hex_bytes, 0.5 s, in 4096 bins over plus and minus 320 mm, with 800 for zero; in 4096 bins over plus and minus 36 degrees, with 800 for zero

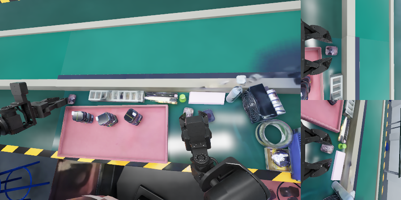R 10 667 126, -6 67 74, 99 -2 10, 45. L -607 670 229, 5 82 57, 100 0 -10, 48. Camera 740, -22 94 27, 97 23 0

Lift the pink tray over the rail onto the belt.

7FC5BE81C6D19C1912B1C6FF7D275D86596876EB28
